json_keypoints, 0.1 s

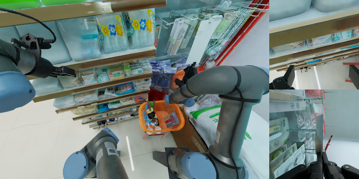R 596 -424 1166, 35 -1 94, -90 -27 33, 3. L 373 349 1285, 48 2 -87, 3 -100 -1, 88. Camera 69 0 1617, 55 2 -83, 1 -100 -2
{"right": {"points": [554.5, -422.4, 1053.2, 606.6, -420.5, 1161.8, 585.9, -426.7, 1169.4]}, "left": {"points": [314.4, 346.2, 1390.4, 374.0, 295.1, 1284.9, 371.1, 402.7, 1286.1]}}

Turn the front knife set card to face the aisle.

{"right": {"points": [536.9, -411.2, 1051.6, 583.9, -415.0, 1162.5, 565.7, -421.7, 1168.1]}}
